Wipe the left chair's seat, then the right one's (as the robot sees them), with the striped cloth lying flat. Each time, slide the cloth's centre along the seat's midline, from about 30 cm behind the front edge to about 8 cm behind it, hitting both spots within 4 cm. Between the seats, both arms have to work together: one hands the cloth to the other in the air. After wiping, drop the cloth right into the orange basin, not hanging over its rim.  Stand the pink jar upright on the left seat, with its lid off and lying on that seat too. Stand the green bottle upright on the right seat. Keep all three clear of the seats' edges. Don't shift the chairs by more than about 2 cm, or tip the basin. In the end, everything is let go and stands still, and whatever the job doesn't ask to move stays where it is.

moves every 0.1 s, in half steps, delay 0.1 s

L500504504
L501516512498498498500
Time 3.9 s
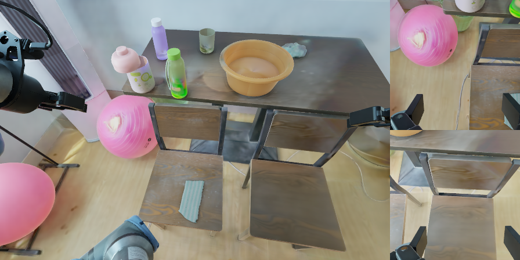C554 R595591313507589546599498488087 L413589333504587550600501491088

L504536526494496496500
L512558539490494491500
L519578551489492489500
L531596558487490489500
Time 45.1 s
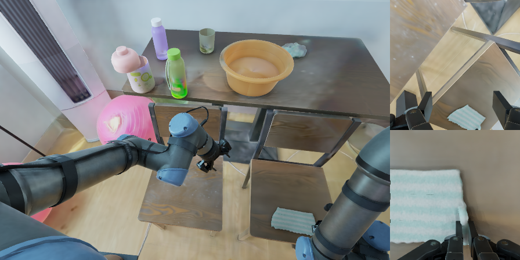C554 R619728275503599515598500482009 L518674331542590506573462557071

R500488500
R500476500
R500466500
R500466500
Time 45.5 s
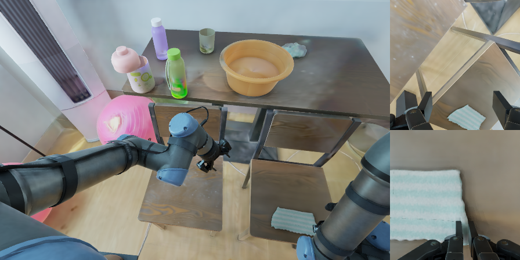C554 R619726275503599515598500482009 L518674331542590506573462557071

R500472500
R500484500
R500494498
hold
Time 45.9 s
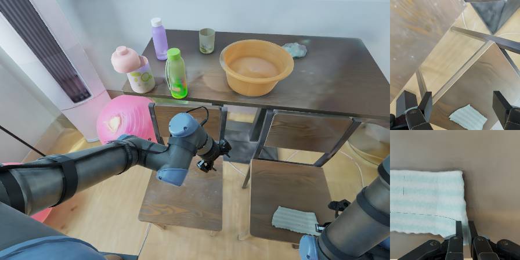C554 R619722275503599515598500482009 L518674331542590506573462557071

hold
R500500504
R499498516
R502492536502498498491
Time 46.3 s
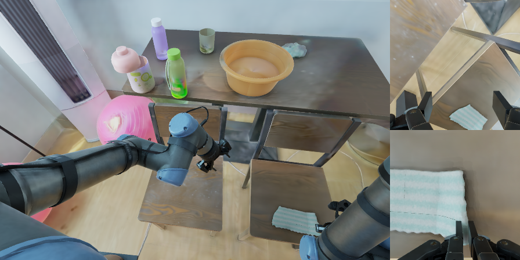C554 R619721275503599515598500482009 L518674331542590506573462557071

R503486556
R501478576504498494491
R496468594506498494491
R490456608506496494491
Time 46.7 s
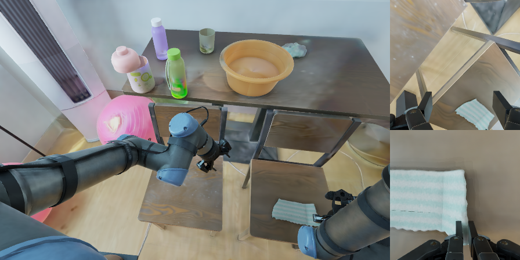C554 R619719286504598517599498483009 L518674331542590506573462557071

R483442621508496494491
R474424631508496494491
R462406634510496495491
R452386633510494497491
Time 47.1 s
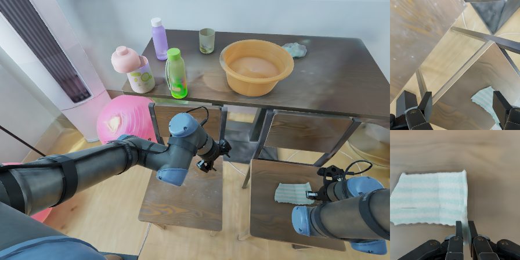C554 R615708308507597522599496486009 L518674331542590506573462557071

R438368627512494497491
R427350618512494497491
R418334603514496497491
R411320583514496497491
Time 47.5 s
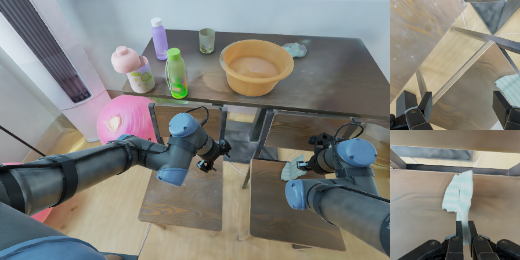C554 R604683331508595529599495489009 L518674331542590506573462557071

R408310561514494499491
R408304537514494501491
R415304513514494503491
R423308489514496503491
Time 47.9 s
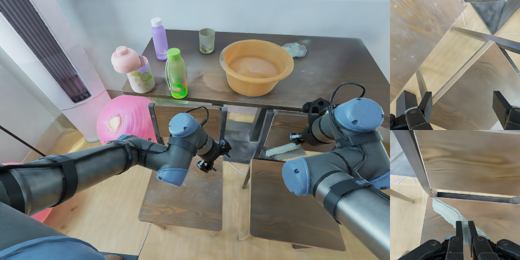C554 R587649341508592537600495492009 L518674331542590506573462557071

R432316470514496503491
R443328454512496503491
R457344443512496503491
R470362438510496505491
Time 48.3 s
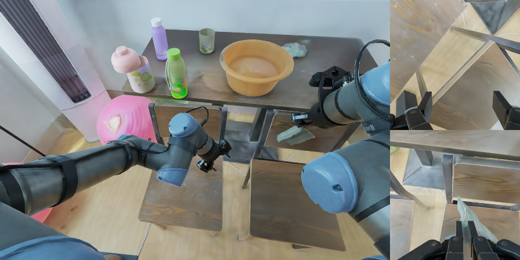C554 R575616335505589545600497494009 L518674331542590506573462557071

R480382437510496505491
R488402441508498504491
R495422450506498502491
R498444462
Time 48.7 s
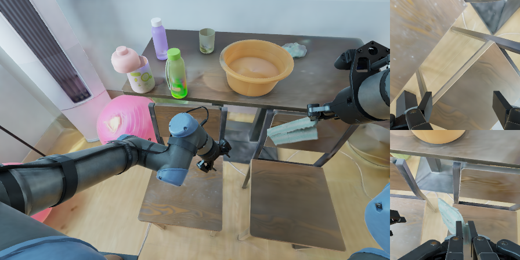C554 R572595324502587550600500496009 L518674331542590506573462557071

R501468476502498502491
R501486490
R500496498
hold
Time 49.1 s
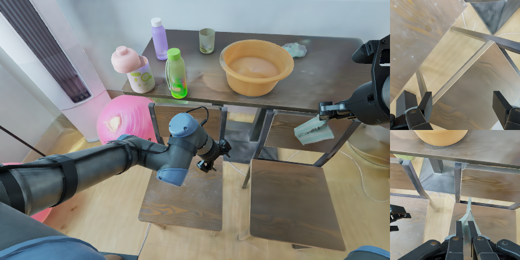C554 R572589320500586551600501497009 L518674331542590506573462557071

hold
hold
hold
R497490510
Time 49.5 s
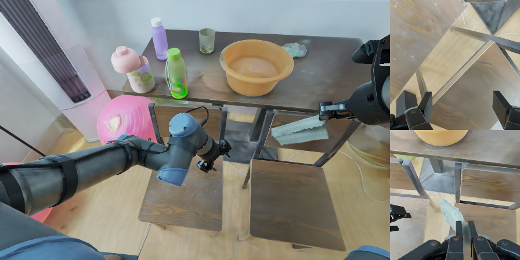C554 R572589320500586551600502497009 L518674331542590506573462557071

R488466537504500500491
R475436579506498500491
R462412624508498500491
R456400664508496500491
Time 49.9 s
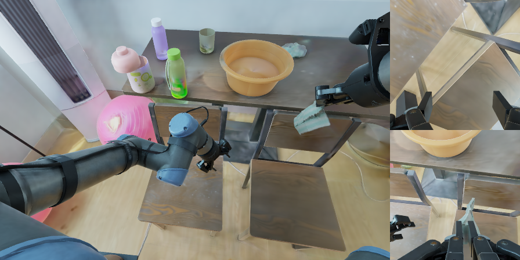C554 R569582329500585553600502498009 L518674331542590506573462557071

R452402695510496501491
R457412718510496499491
R464434730510496499491
R476456729510496499491
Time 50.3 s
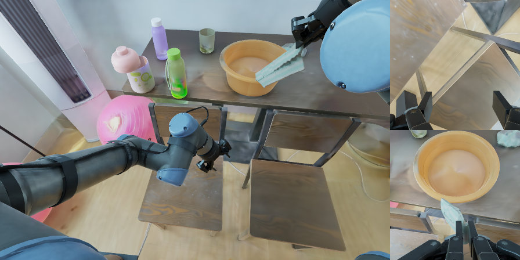C554 R560564365498581558600502500009 L518674331542590506573462557071

R487480712510496499491
R497496684510496499491
R501506642508498498491
R505508590
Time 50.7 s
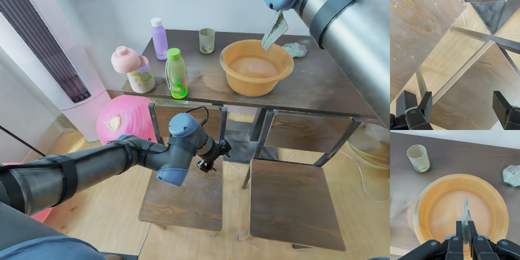C554 R558560402498578563600501503009 L518674331542590506573462557071

R502504538
R501500510
hold
hold
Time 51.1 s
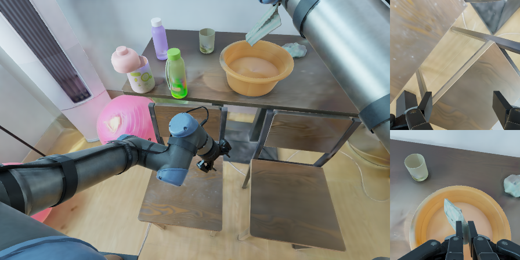C554 R558561410498577564600500503009 L518674331542590506573462557071

hold
hold
hold
hold
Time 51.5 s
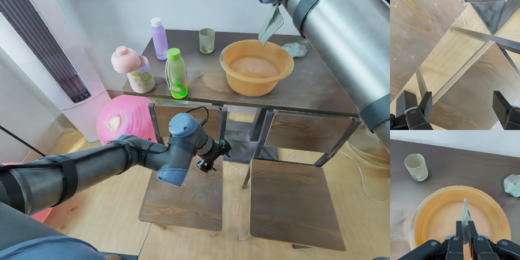C554 R558561410498577564600500503009 L518674331542590506573462557071

hold
hold
R500510502
R498530508504500498491
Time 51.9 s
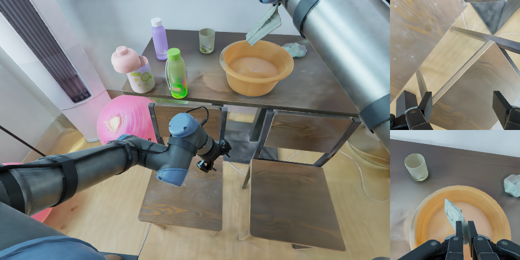C554 R558561410498577564600500503009 L518674331542590506573462557071

R495562514510500499491
R495588512514500499491
R498604504516500501491
R498612494516500501491
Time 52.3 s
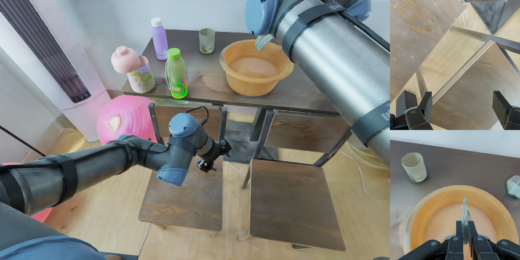C554 R557574412498573568600500503009 L518674331542590506573462557071

R503612484516500501491
R505600476514500501491
R508580474512500501491
R505548480508500500491
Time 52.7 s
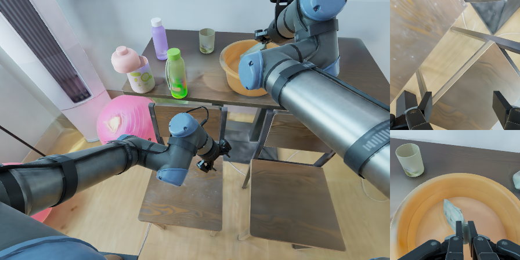C554 R558593410498566575600500503009 L518674331542590506573462557071

R503520490
R502502496
hold
hold
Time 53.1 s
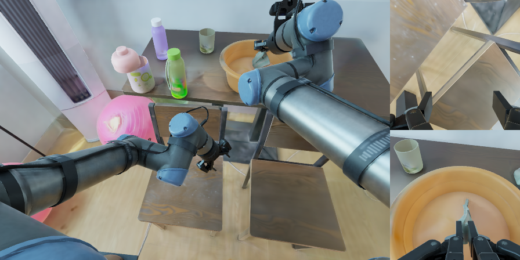C554 R558598408498565576600500503009 L518674331542590506573462557071

hold
hold
R500498500500500500540
R500498500500500500540
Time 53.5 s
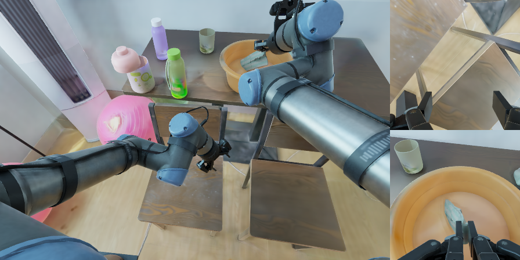C554 R558598408498564576600500503009 L518674331542590506573462557071

R500498500500500500540
R500500500500500500540
R500500500500500500540
R500500500500500500540
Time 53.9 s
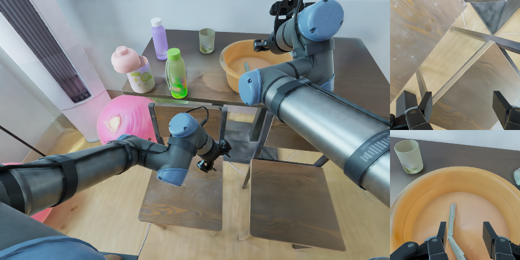C554 R558598408497564577600500503051 L518674331542590506573462557071

R500500500500500500530
R500500500500500500517
hold
hold
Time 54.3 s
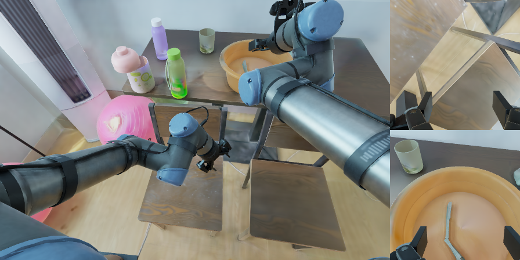C554 R558598408497564577600500503087 L518674331542590506573462557071

hold
L493492510502502500500
L480474533506504504500
L458444564510508507500
L432414590513512513500
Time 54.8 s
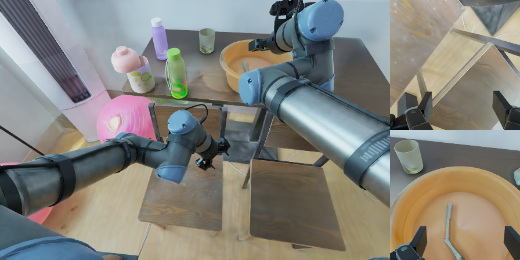C554 R558598408498564577600500503087 L516671335541591507575462555071

L408386603517516515500
L388364603519520519500
L372348590517522521500
L363338572515522521500
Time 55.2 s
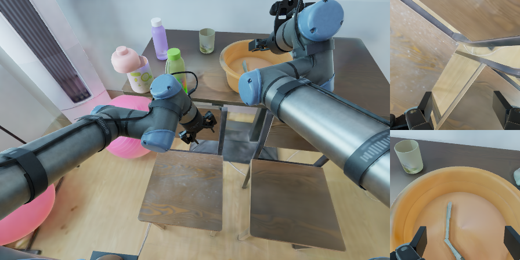C554 R558598408498564577600500503087 L499650352533594512584465542071

L361340548513520521500
L370350526511518521500
L387368509507518518500
L414396499505514514500
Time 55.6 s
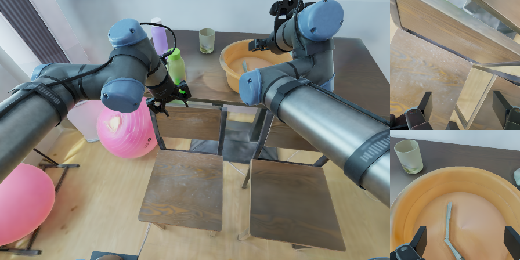C554 R558598408498564577600500503087 L475622361522596516592474529071

L444434495504508508500
L474472496
L492492498
hold
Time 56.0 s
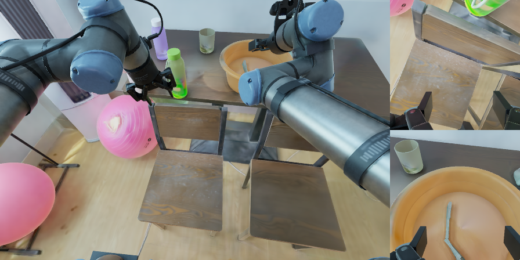C554 R558598408498564577600500503087 L466611360518597517595478524071

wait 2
L491490511502502502500
L471468542506508504500
L441440585510514509500
L411414619513518515500
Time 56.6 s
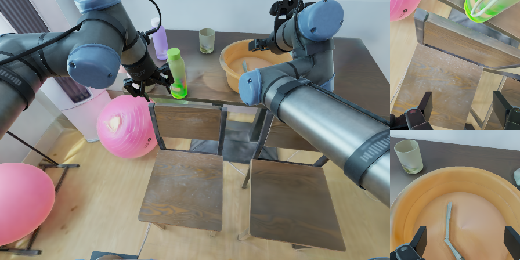C554 R558598408498564577600500503087 L463607365517597518596479520071

L386400635515520519500
L372396637517522521500
L364402626515522523500
L373416605513520521500
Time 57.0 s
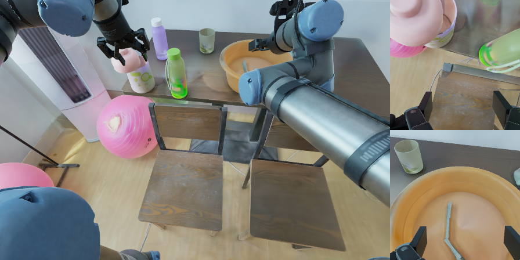C554 R558598408498564577600500503087 L442589389508596526599490506071

L395434580509516519500
L431460548503510512500
L469484522502504506500
L492498506
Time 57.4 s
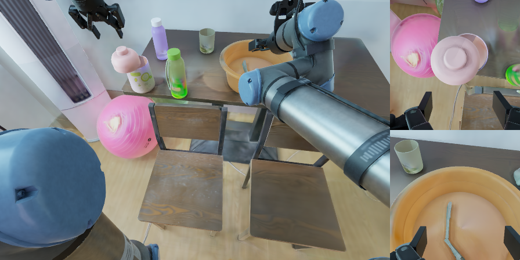C554 R558598408498564577600500503087 L425578402501595531600500497071

hold
hold
hold
L498542534
L497624590
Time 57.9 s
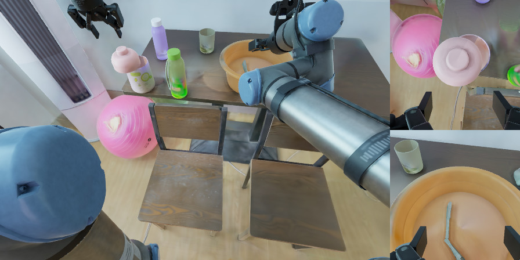C554 R558598408498564577600500503087 L424579403501595531600500497071

L497664608
L500612568
L501538520
L502504500
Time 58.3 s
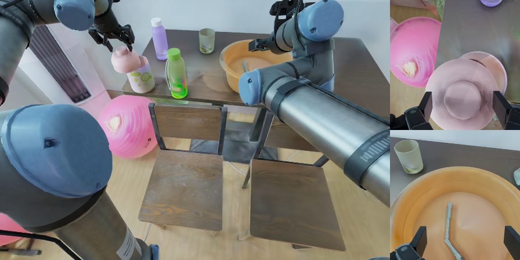C554 R558598408498564577600500503087 L424599417501595531600500497071

hold
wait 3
L500502500498500500460
L500502500498500500460
L500500500500500500460
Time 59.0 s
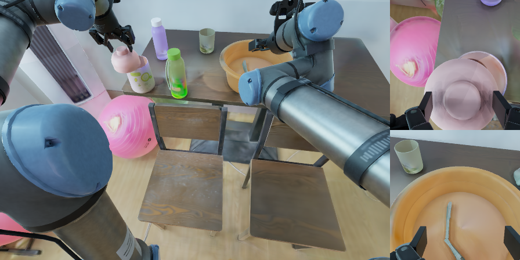C554 R558598408498564577600500503087 L424600417501595531600500497062

L500498500500500500460
L500500500500500500460
L500500500500500500460
L500488500500500500460
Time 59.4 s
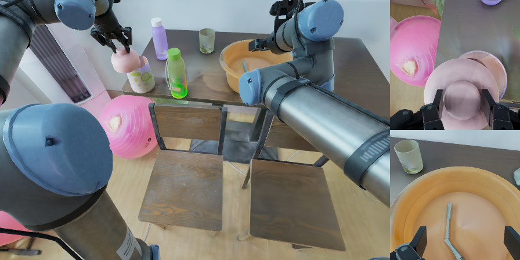C554 R558598408498564577600500503087 L424600417501595531600500497046

L500476500
L500464500
L500466502
L500476500
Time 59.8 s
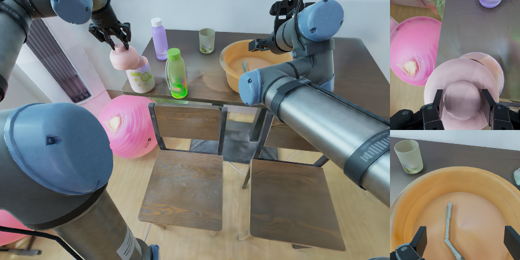C554 R558598408498564577600500503087 L424595417501595530600500497046

L500490500
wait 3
L498498492
L498496466
L496496430502502500490
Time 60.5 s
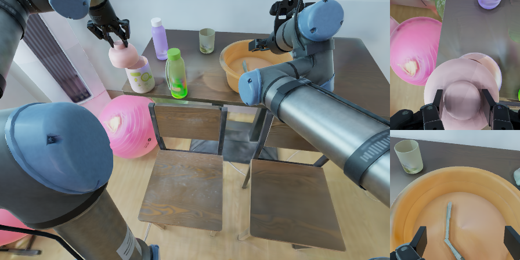C554 R558598408498564577600500503087 L424594416501595530600500497046

L495496391
L494506363500504500490
L498516342500504500490
L504532328500506500490
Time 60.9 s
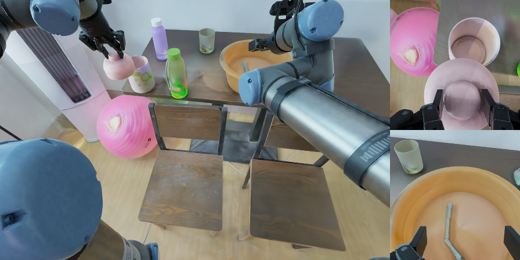C554 R558598408498564577600500503087 L423595396501595530600500495046

L511546324
L514560333502506500490
L515566347
L516564371502506500490
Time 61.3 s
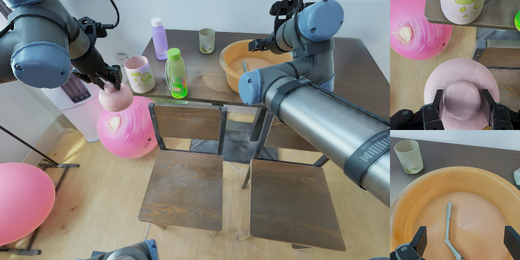C554 R558598408498564577600500503087 L425604364503595530600500492046

L514554403
L508536440
L504516474
L500502494
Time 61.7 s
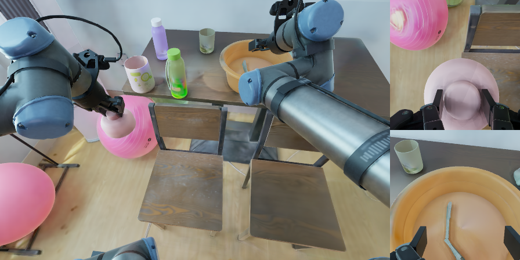C554 R558598408498564577600500503087 L428613348503595531599500490046

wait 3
L500504504
L501520514
L502544528500502500490
L508572541498504500490
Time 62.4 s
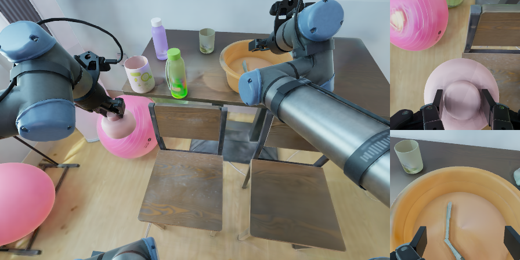C554 R558598408498564577600500503087 L428615349503595531599500490046

L511594549498506500490
L519616551500506500490
L523634547500506500490
L532648542500506500490
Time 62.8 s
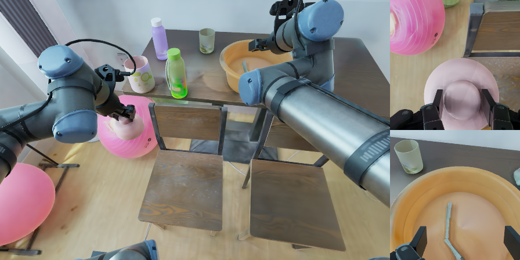C554 R558598408498564577600500503087 L430632358504595531599500486046

L538658530498508500490
L545666517498508500490
L548668499498510500490
L553664483500508500490
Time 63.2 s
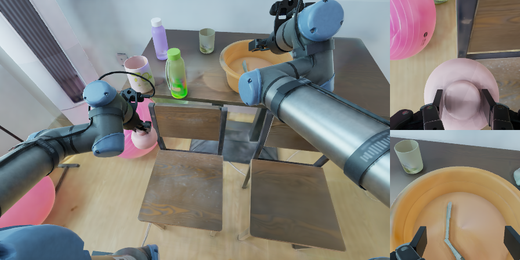C554 R558598408498564577600500503087 L437661363506595530598500481046

L554656467500508500490
L555646453500508500490
L550632443498508500490
L548616435500508500490
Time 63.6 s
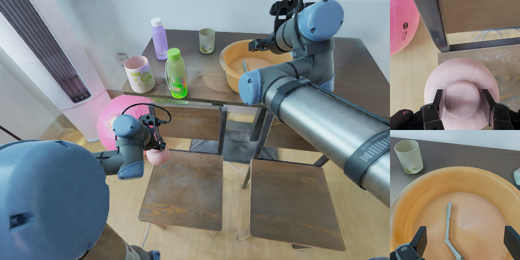C554 R558598408498564577600500503087 L447689357508595530597500476046

L542600430500508500490
L536584430500508500490
L530566438
L525550447498504500490
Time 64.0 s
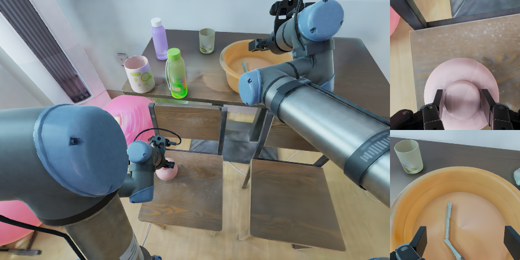C554 R558598408498564577600500503087 L455706345509595530596500471046

L518534459
L510520473
L503510486
L500504496
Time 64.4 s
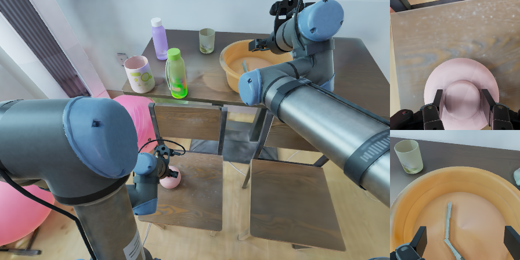C554 R558598408498564577600500503087 L458712338510595529595500470046

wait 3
L500504500
L500506500
L500506500
L500504500
